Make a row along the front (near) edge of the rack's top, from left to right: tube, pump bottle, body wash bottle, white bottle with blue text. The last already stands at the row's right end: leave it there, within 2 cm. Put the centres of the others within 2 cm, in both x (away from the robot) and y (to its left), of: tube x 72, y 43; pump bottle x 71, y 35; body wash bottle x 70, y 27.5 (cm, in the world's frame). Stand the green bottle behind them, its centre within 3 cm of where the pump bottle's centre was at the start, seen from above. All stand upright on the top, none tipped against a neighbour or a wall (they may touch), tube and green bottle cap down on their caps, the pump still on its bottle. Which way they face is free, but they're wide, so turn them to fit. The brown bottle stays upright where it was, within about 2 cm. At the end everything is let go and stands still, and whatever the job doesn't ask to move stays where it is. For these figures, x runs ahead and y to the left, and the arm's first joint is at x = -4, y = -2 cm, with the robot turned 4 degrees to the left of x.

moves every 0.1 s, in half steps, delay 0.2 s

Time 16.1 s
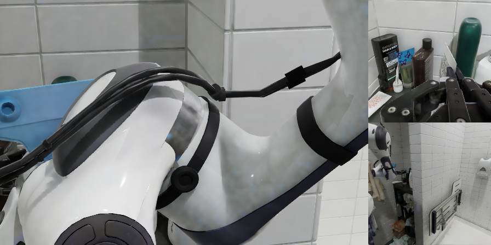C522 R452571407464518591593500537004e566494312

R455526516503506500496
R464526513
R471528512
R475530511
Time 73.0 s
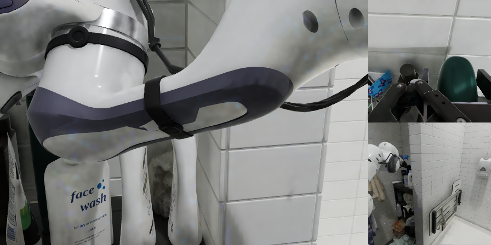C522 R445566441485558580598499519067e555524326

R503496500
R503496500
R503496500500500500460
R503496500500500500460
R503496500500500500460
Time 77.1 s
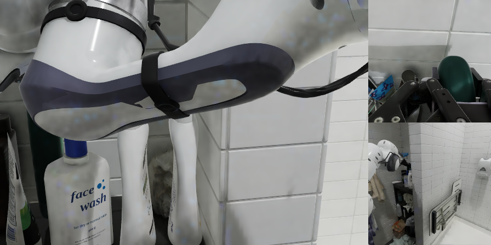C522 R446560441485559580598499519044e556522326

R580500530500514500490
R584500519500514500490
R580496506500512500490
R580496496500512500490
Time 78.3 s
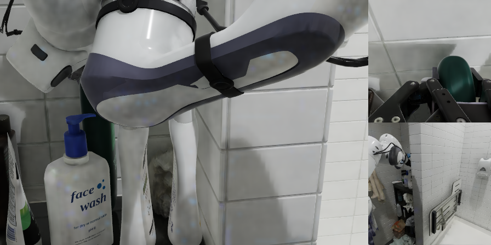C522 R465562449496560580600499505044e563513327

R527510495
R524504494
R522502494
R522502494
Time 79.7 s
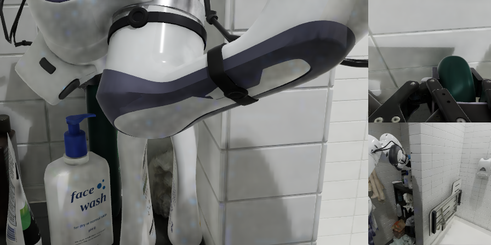C522 R467564449496558581600500505044e564511327

R505520488
R499518490
R497512497
R497504500
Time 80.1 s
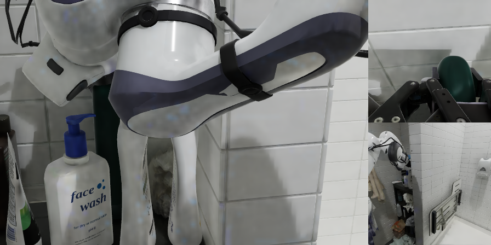C522 R469565448496558581600500505044e566508327

R497500503
R497500503
R497500503
R497500503
R497500503
R497500503
R497500503
R497500503
R497500503
R497500503500500500526
R497500503500500500526
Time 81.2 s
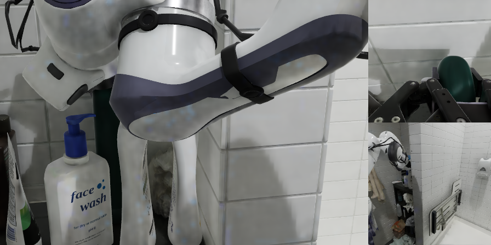C522 R469566447496559581600499505044e566508326

R497500503500500500526
R497502500500500500520
R499490493497500500512
R501474486
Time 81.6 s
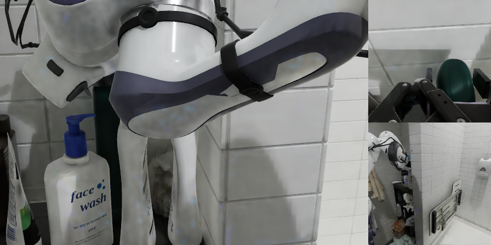C522 R469565448496558581600500505067e566508326

R501458477494498500500
R506446468493498498500
R509448459490500498500
R515456454489502497500
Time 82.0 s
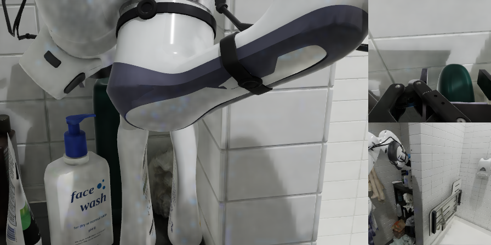C522 R468561448495557582600501506070e566507326

R520470445490502495500
R524480436490502495500
R525480419493502495500
R527478404493504495500
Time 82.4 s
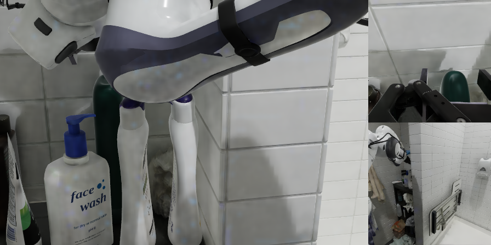C522 R467552444494557582600501507070e568503323

R528480408495506497500
R529482410495508497500
R532488418495508497500
R533494425495506497500
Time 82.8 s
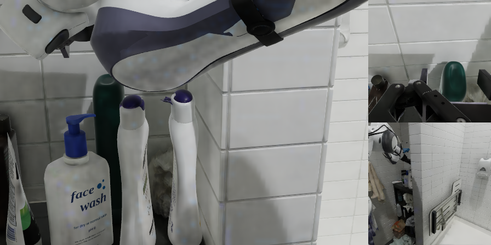C522 R466547435493558582600500508070e570496318

R532498434496506498500
R531502448496506498500
R530504452496506498500
R527504458496506498500
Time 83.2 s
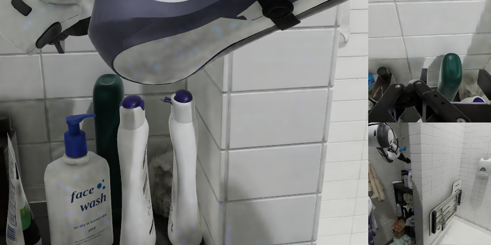C522 R467543427494557582600500508070e572491314

R525504459496506498500
R524502460496506498500
R524502460496506498500
R522502459496506498500
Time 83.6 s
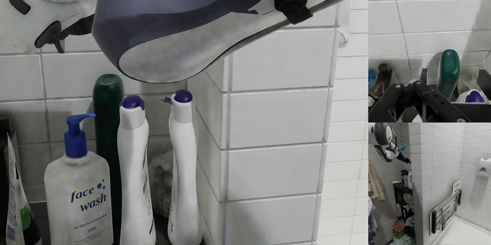C522 R467543424494557582600500508070e573489312

R523504463496506498500
R523508469496506498500
R523510474496506498500
R523510477496506498500
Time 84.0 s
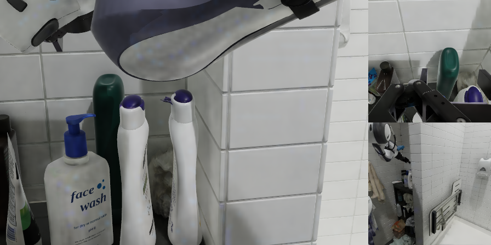C522 R467541421494557582600500508070e574487310

R521510479496506498500
R522510480496506498500
R518508481496506498500
R512504487
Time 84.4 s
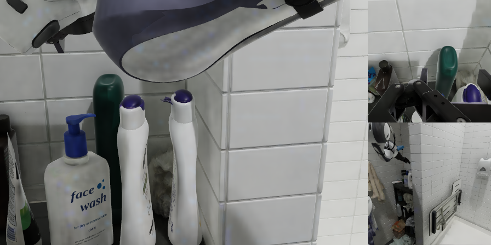C522 R468542421495557582600500507070e574486310

R506502492
hold
hold
hold
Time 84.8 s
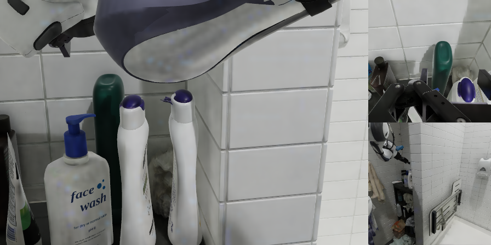C522 R470542418497558581600500504070e575485308

hold
R497500503
R497500503
R497500503
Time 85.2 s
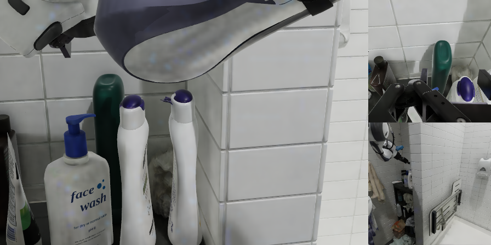C522 R471543418497559581600500504070e575485308

R497500503
R497500503
R497500503
R497500503
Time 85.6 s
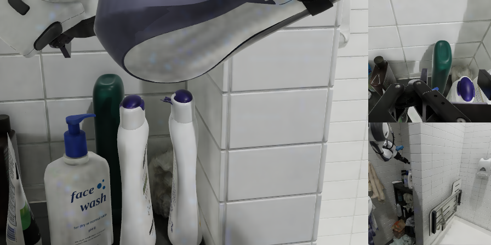C522 R471543418497559581600500504070e575485308

R497500503
R497500503
R497500503
R497500503
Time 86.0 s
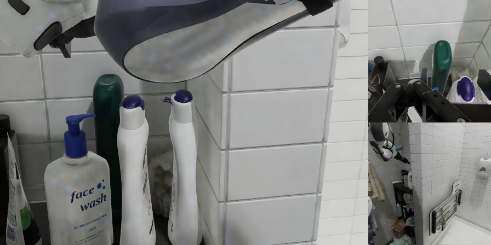C522 R471543418497559581600500504070e575485308

R497500503
R497500503
R497500503
done
